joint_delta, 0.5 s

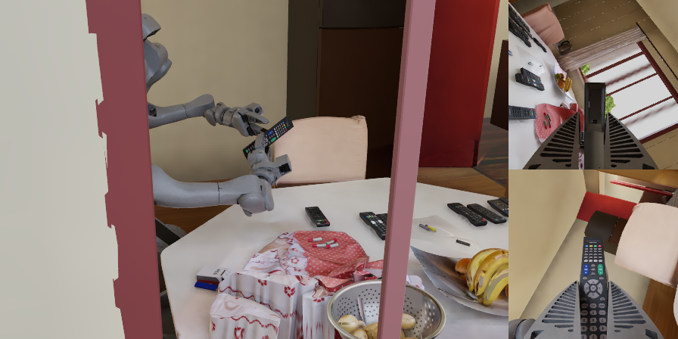R joints -37 -32 -19 -87 73 -64 63, 397 49 263, -4 97 22, 34 22 -91, 49. L joints 86 21 -35 -126 -97 60 -23, 400 151 286, 65 -76 6, -34 -22 92, 44. Camera 549 -1768 834, -10 93 -34, 99 10 0

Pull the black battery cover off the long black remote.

R500500500500500500500459 L458486554491494473562501
